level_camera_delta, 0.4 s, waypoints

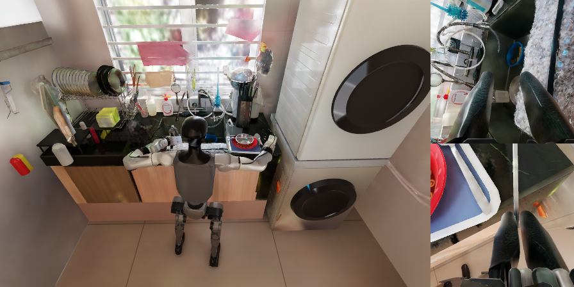R 350 843 1000, 24 72 65, 91 8 -42, 4. L -229 755 1028, 52 35 78, 18 85 -50, 28. Camera 886, 0 61 79, 100 0 0

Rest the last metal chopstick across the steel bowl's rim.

R435467546540523512496 L500500500500500500501
